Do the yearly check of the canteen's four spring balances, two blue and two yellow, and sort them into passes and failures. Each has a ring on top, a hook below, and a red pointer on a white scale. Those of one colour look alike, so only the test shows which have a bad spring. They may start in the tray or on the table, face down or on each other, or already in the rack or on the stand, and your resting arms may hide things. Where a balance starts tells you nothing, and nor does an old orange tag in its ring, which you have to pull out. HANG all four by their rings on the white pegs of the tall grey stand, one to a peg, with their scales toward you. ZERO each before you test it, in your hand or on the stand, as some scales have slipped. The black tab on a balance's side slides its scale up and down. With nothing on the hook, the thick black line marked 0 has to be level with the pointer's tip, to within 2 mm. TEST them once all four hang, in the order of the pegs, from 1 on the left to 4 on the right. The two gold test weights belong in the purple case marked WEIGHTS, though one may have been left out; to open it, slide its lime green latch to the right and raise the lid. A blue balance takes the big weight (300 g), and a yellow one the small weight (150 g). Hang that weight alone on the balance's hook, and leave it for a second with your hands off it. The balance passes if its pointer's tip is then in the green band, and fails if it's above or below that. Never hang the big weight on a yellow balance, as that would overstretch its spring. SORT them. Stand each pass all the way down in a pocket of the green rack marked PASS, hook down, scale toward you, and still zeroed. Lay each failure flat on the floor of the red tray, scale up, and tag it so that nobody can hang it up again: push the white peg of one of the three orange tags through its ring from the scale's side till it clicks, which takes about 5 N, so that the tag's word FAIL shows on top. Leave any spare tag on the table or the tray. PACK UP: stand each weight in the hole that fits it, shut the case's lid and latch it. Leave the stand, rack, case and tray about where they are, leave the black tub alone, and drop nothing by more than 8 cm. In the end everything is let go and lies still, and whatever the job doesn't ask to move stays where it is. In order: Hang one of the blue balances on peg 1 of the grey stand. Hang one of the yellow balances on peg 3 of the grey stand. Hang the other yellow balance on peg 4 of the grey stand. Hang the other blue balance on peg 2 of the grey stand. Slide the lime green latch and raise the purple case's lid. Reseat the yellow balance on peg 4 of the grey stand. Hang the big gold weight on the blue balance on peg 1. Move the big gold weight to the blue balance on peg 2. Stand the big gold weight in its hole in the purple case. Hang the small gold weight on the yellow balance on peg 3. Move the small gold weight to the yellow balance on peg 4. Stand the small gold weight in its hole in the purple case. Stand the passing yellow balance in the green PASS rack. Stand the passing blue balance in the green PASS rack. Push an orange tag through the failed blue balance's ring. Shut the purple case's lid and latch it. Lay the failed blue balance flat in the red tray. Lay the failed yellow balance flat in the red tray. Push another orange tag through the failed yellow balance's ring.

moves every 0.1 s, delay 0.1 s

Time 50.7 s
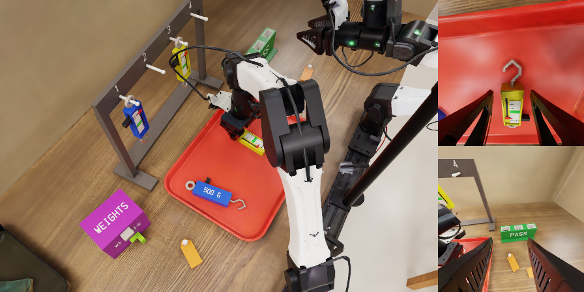C560 R556639418428535559563500577055 L516695375499600499561501579057

L500507500
L500502501
hold
hold
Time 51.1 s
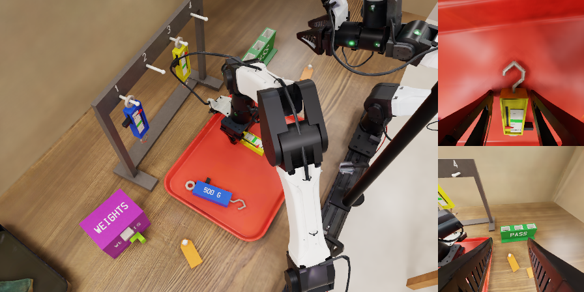C560 R556639418428535559563500577055 L516698374500600499561501579057

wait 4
L499500500500500500468
L499500500500500500468
L499500500500500500485
L500500500500500500490
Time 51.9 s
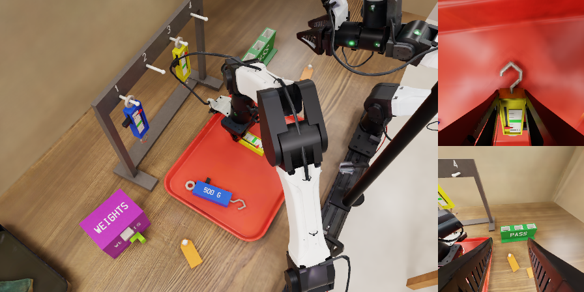C560 R556639418428535559563500577055 L516698374500600499561501579036

L499500500500500500490
L499500500500500500490
L499485503502500501490
L498470506504500501490
L497456510506500502490
L496455514508500502490
L494448519515496501490
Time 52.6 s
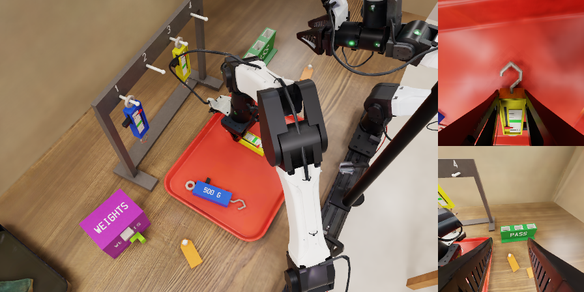C560 R556639418428535559563500577055 L516695374500600498561501579036

L494442519519492500490
L494443520523488498490
L495451520524485497490
L499463514522484494490
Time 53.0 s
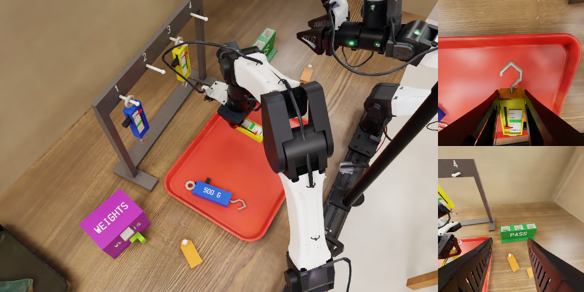C560 R556639418428535559563500577055 L513684381500598518555485583036

L501471511520484492490
L501471511520484492490
L501468512522483492490
L501465513522483492490
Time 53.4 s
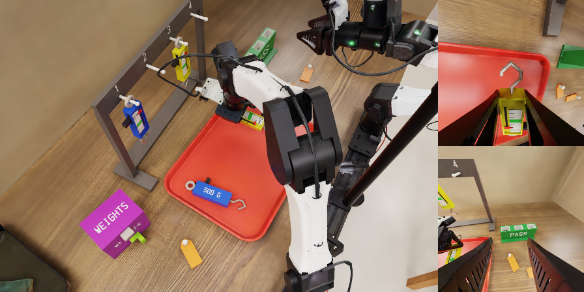C560 R556639418428535559563500577055 L511682384501594534542468585036

L501465512522483491490
R496502498496501504500 L500466512522484491490
R492504496492503508500 L500467510521484491490
R487508493486506511500 L499468510521484491490
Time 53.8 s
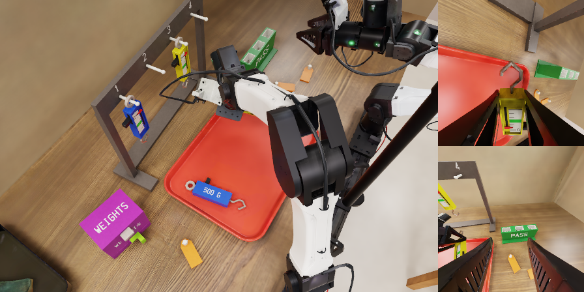C560 R554638417426533559562502578055 L510677389499584555526447581036

R487516493481510511500 L499467511521484491490
R487521494478513512500 L499467510521484490490
R489522496477515513500 L498467509521484490490
R490522497477516513500 L498467509522484490490
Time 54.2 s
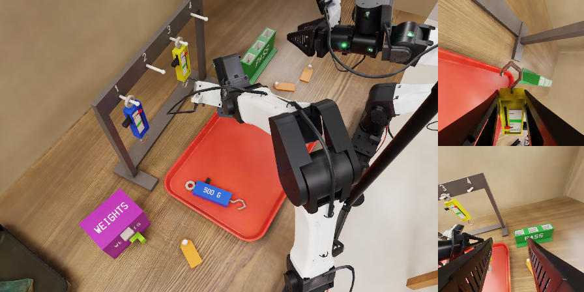C560 R546638412422531555562526574055 L508673394493569572508428569036

R491522496478516513500 L497467509522484491490
R491521496478516514500 L497467508521484491490
R492522496478516514500 L496466508521484491490
R493522496478516514500 L495464508522483492490
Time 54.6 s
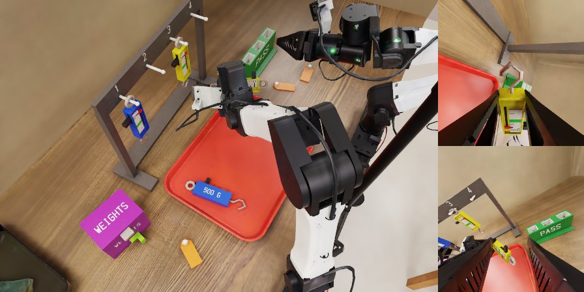C560 R541640408422530555562547562055 L506669397488554583495416554036

R494523496478516513500 L496464508522483492490
R495522497478515513500 L498467507521484492490
R495521497479515513500 L498471507521484491490
R495522497479515513500 L497478506517486492490
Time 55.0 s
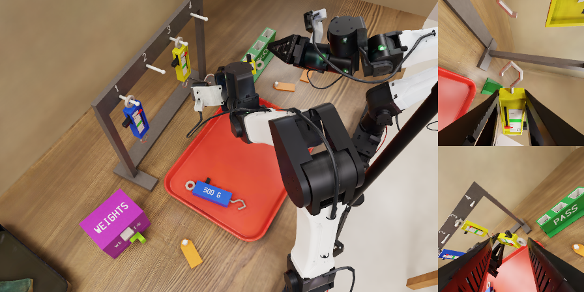C560 R534644404423530557558570541055 L503658401475530592482405526036

R495521497479515514500 L498488504513488492490
R496520498479515514500 L499495501508491494490
R495519498480514514500 L501496500505494495490
R493516497480514514500 L503495500503497497490
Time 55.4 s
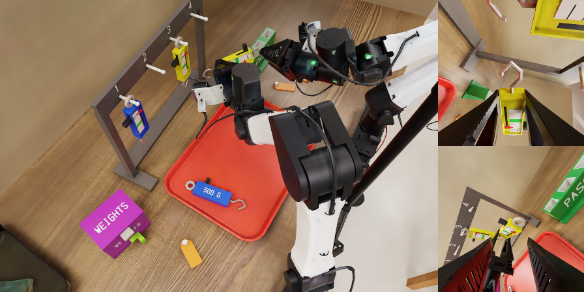C560 R530646402424530558550584522055 L502657403468523592476404516036

R492514496480514514500 L504493500503498498490
R490508495482513514500 L505493501
R489499495485512514500 L505494501
R490494496488511513500 L504494501
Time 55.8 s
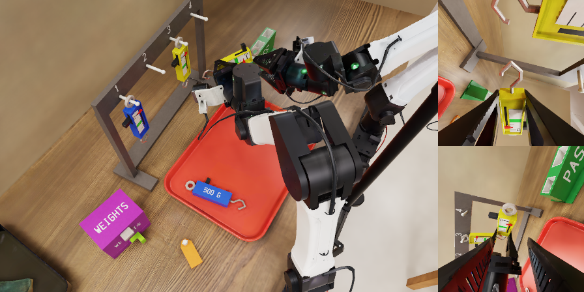C560 R525651398426532559540592501055 L502657403467523591474405514036

R494494499491510510500 L502495500
R495496504494508507500 L501495500
R496496507496507505500 L501495500
R495497509498505504500 L501495500
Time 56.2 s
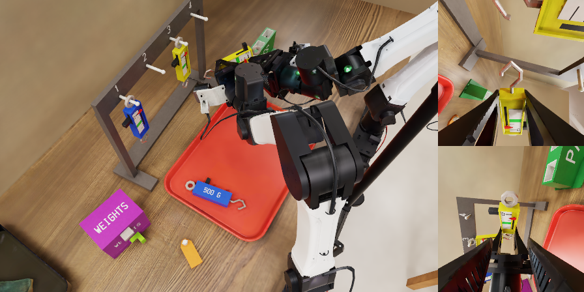C560 R522651396427531560531594490055 L502657403466523591473405513036

R495497509498505503500 L500495500
R495498510499504502500 L500495500
R497498510499504502500 L500495500
R499499508500503501500 L500495500
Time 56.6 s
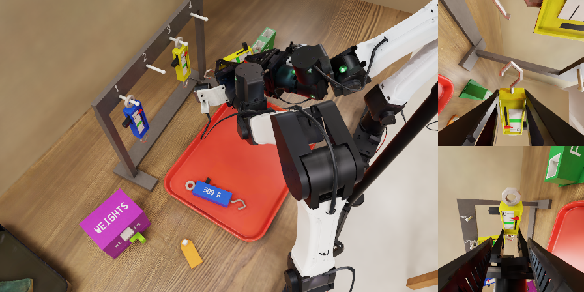C560 R520650397427530561528595488055 L502656403466522591473405513036

R500499506 L500495500
R500499505 L500496500
R500499505 L500496500
R500499505 L500496500
R501499505 L500496500
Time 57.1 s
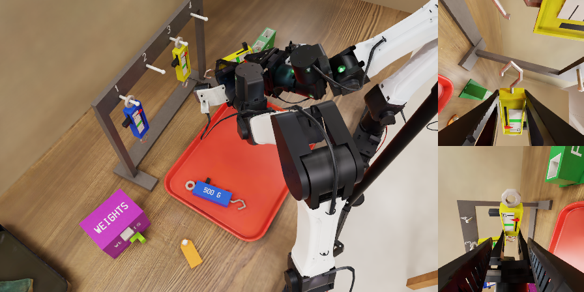C560 R520650398427529562528595487055 L502656403466522591473405513036

R501500503 L500497500
hold
hold
hold
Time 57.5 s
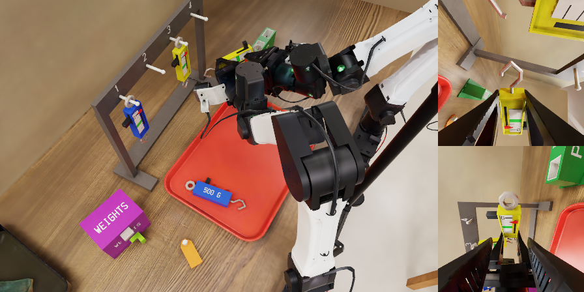C560 R520650399428529563527595487055 L502655403466522592473405512036

hold
R494502507
R489504513500501499500
R488506511
R488505507500498498500
R488504505501497498500
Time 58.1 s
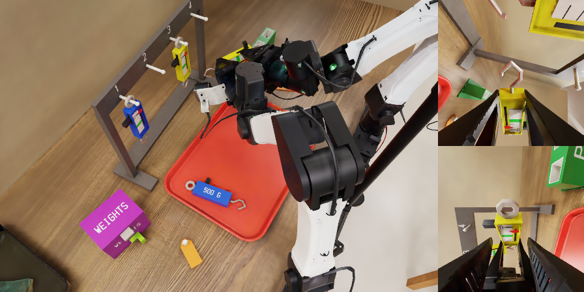C560 R517651403430529565526595485055 L502655403466522592473405512036

R489504504501497498500
R490504503501496497500
R491503502501497498500
R491502502501497498500
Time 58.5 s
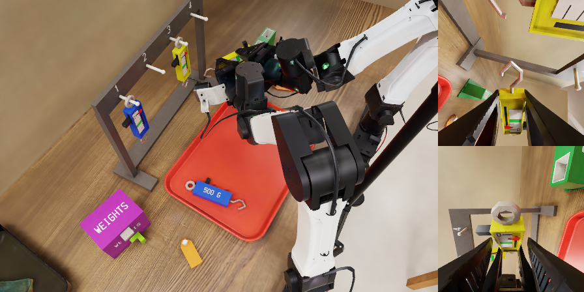C560 R514652406430530565527595485055 L502655403466522592473405512036

R492503502501497498500
R492503503501497498500
R494502500501497498500
R496501498501497498500
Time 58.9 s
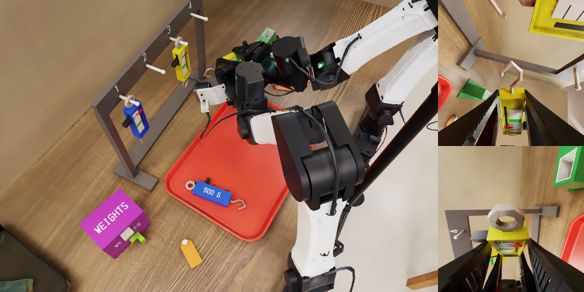C560 R512653407430530565527595485055 L502655403466522592473405512036

R497500497501497499470
R498501498501497499470
R498501498502497498486
R498501498502497498490
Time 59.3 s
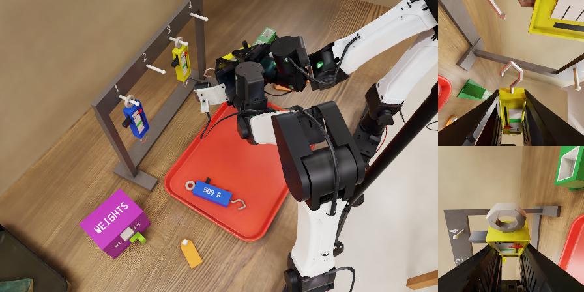C560 R512653407430530564527595485036 L502655403466521592473404512036

R499501498501498498490
R499502498501498498490
R499502498
R499501498
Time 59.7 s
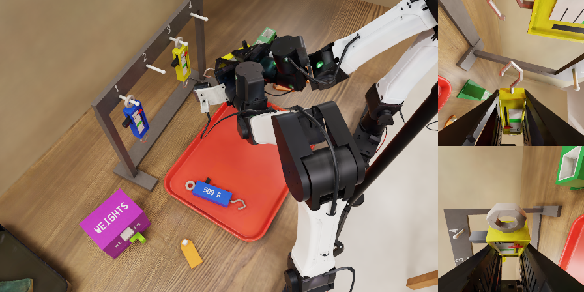C560 R512653407429530564527595485036 L502655403465521591473404512036

hold
hold
L501501500499501500520
L501501500499501500520
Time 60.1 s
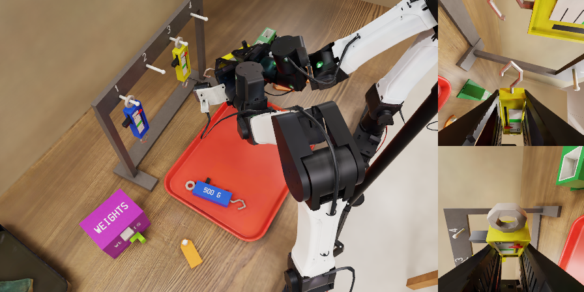C560 R511653407429530564528595486036 L502655403466521591473405512040

L501501500499501500513
R501499501
R501499501499502502490
R501499501499502502490
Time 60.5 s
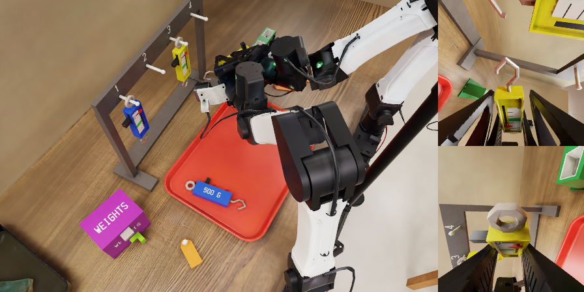C560 R511653406428531562531594488036 L503655403467522592473405513055

R501499501499502502490 L505497487
R501499501499502502490 L510494474
R501499501 L510498461495503500500
R501499501 L508506457489506501500
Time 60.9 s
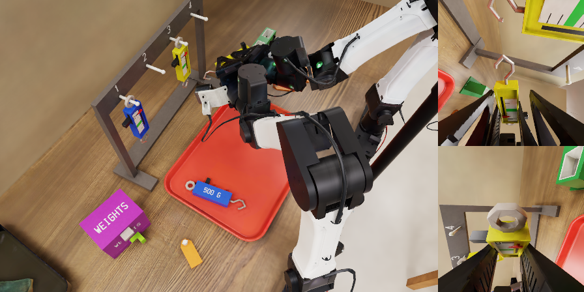C560 R511653407429531563530595487036 L504653398467522592473405513055

R501499501 L507511467489506501500
R500497501504498497490 L501515471487508501500
R499495502508494493490 L501523471483511500500
R497492501514490488490 L499526468480513500500
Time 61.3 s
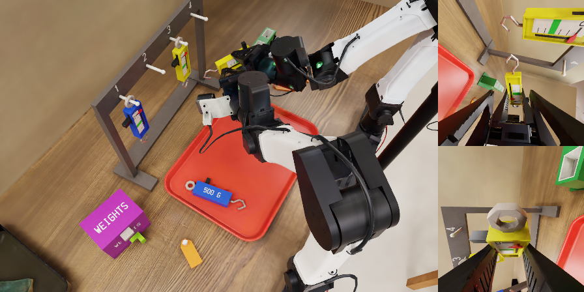C560 R511653407429531563530595488036 L506653386473534590475407528055

R496489502517487485490 L501522469480515501500
R495486502519485484490 L502520471481516502500
R494481501520484485490 L501514474483517502500
R493480500521483485490 L498507477485517503500
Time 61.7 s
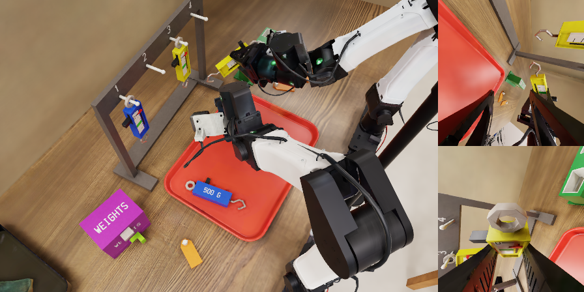C560 R511653408428533561545589504036 L506663373486559580477420555055

R494480500521483484490 L497505476485517504500
R494480500521483484490 L496506475485517504500
R494479500521482485490 L495507474485517504500
R494479500521482485490 L494508474485517504500
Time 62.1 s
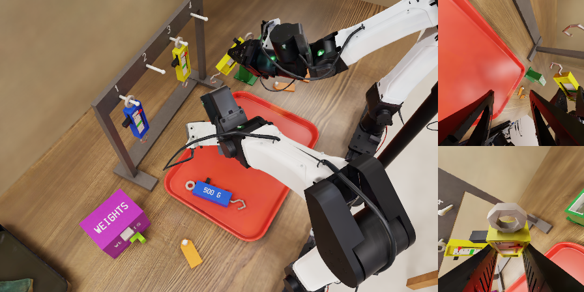C560 R510651409426536556559575529036 L506668360500577563488437577055

R494480499521482485490 L494510474485518503500
R494479499521482486490 L493514473484518502500
R494478500521482486490 L492519472482517502500
R495478500521482486490 L491521471481517502500
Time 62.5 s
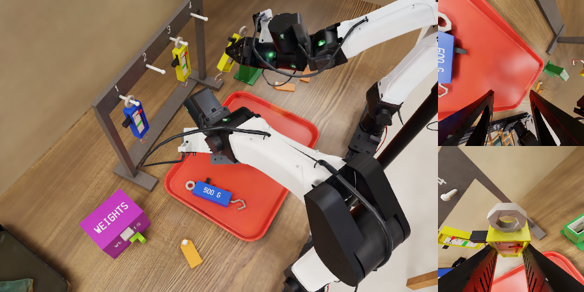C560 R509649410425540553565559548036 L506669351508587549500451587055

R495478500522482486490 L490521470481517502500
R495478500522482487490 L487521468480517502500
R495478500522482487490 L486522466479517502500
R496478500521482487490 L485522466479517503500
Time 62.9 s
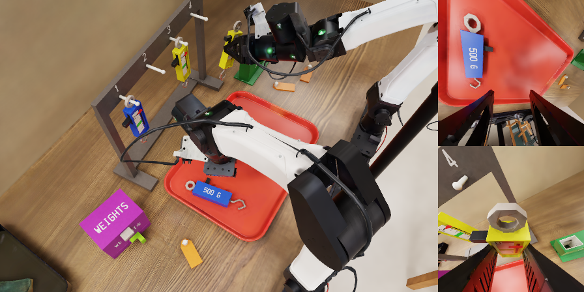C560 R508647411424544549565537567036 L506673340518594528515469594055

R496479500520482487490 L486522466479516503500
R497481500515486491490 L487518475484512503500
R497482500514487493490 L488518477485510502500
R497485501513488493490 L489518478485509502500
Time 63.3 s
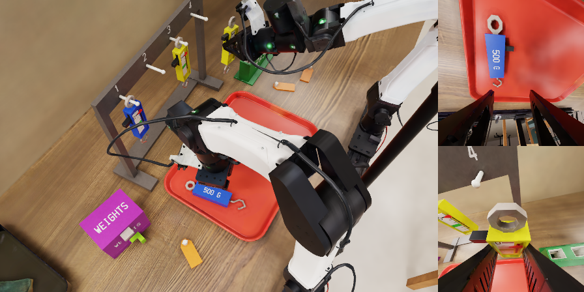C560 R507644411425547546559517579036 L503677332519598509530485594055

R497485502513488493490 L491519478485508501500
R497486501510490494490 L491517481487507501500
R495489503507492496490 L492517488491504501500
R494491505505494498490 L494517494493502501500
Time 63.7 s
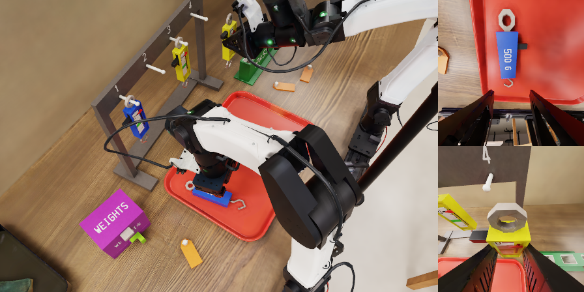C560 R507641412424548545553504585036 L502680327519598498538495592055

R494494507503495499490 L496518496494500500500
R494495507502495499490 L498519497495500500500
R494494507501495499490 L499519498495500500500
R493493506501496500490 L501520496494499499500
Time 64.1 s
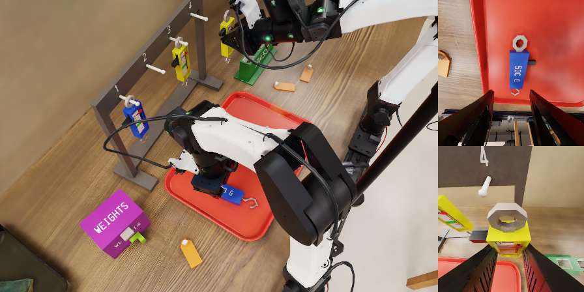C560 R505641415425548545552501586036 L501681327518598497539496592055

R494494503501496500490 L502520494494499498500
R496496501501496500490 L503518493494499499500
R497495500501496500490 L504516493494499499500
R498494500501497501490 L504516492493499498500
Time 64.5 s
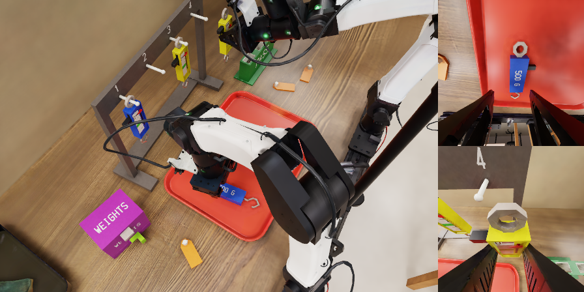C560 R504641416425548545551500586036 L501683328517598497539496592055

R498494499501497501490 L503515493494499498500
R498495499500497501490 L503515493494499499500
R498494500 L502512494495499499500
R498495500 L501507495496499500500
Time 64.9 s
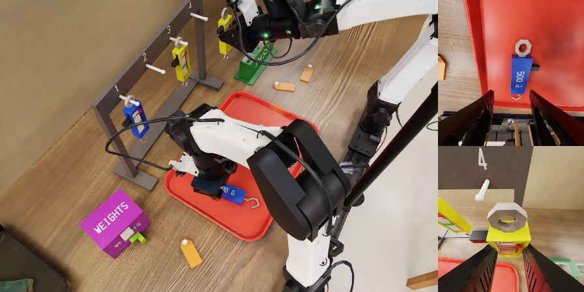C560 R504640416424548544550500587036 L502685327518598494539498592055

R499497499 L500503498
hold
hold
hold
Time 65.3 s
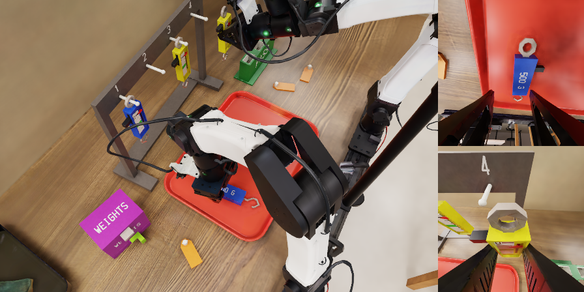C560 R504639416423547542548500588036 L502686326518598492538501592055

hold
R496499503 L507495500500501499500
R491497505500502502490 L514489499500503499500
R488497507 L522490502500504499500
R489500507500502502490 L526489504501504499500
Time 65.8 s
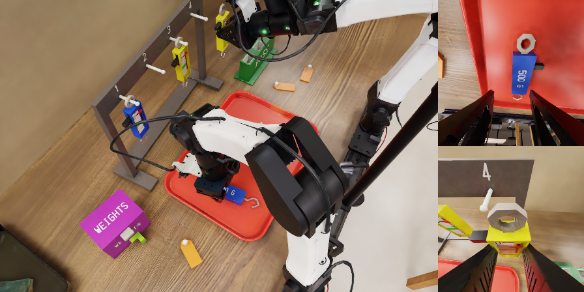C560 R502638417422547543548500588036 L504686326519598490540502592055

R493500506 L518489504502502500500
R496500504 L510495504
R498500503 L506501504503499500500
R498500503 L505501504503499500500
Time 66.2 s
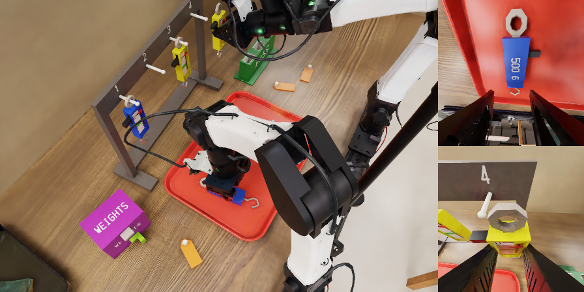C560 R500638418422546543548500587036 L509686326519597488543503590055

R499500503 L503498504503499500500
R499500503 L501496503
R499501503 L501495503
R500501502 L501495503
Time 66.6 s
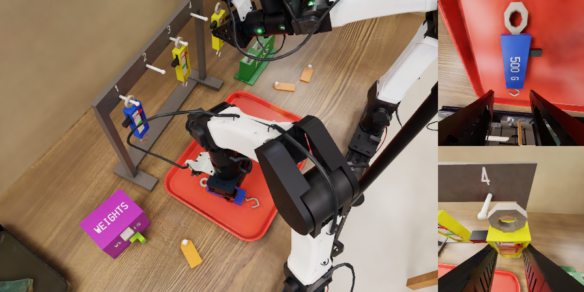C560 R500638418422545543548501587036 L510687326519597488543503590055

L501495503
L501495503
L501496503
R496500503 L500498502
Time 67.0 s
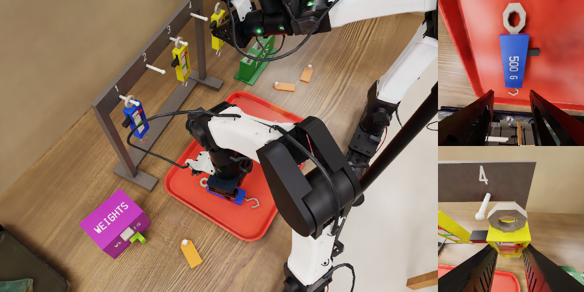C560 R500638418422545544549501587036 L510687327519598489543502590055

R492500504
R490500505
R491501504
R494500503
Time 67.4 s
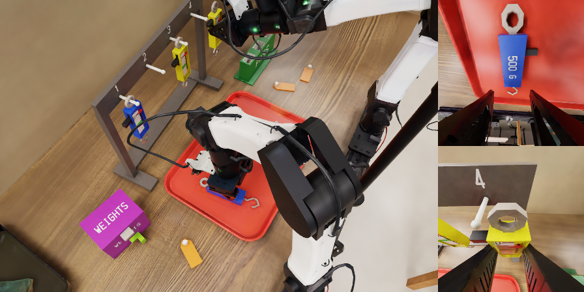C560 R497638420423545544550501587036 L511686327519598490542501591055

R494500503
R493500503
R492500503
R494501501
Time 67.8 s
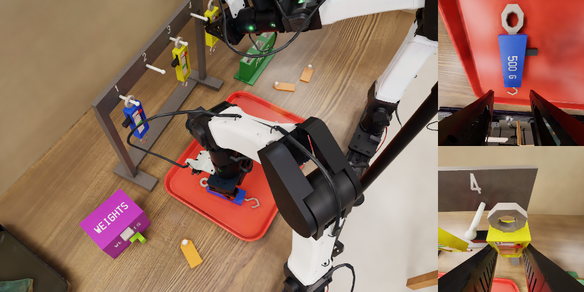C560 R495638421423545545551501586036 L511686327519598490542501591055

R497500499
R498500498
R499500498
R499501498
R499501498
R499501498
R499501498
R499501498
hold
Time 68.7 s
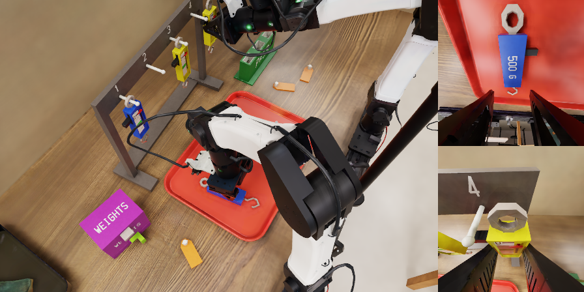C560 R494638422423545545550501586036 L511686327519598490542501591055

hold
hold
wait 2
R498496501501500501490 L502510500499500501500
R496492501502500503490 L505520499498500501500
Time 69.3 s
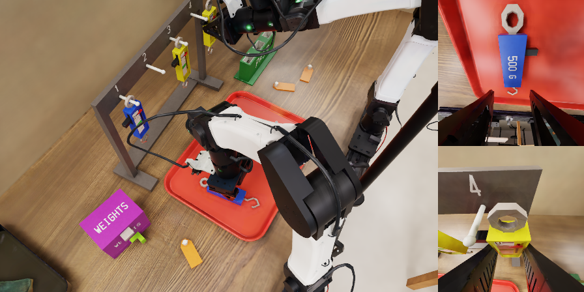C560 R494638421422545544550501587036 L510687328518598491543501591055

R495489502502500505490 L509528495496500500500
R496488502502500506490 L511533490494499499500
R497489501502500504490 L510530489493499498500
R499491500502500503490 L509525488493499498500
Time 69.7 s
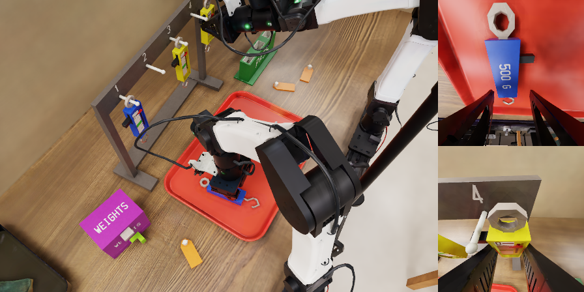C560 R493637422421542544550502587036 L512693329516598493543499590055

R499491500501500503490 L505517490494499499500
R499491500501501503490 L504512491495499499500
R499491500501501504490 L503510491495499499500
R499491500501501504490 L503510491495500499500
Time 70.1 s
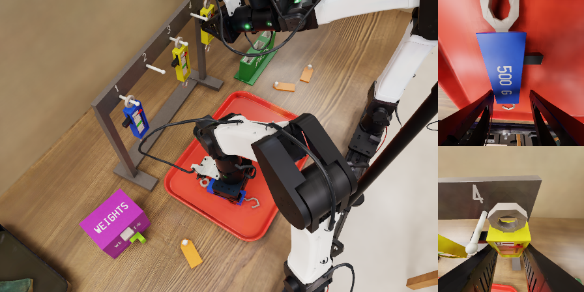C560 R493637422421542544550501587036 L513696328517598492542500591055

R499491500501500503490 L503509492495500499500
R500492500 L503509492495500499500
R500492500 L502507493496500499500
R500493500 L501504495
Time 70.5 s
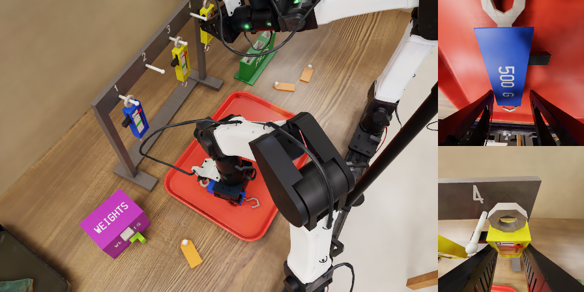C560 R493637422421542545550501587036 L513697327518598489542502591055

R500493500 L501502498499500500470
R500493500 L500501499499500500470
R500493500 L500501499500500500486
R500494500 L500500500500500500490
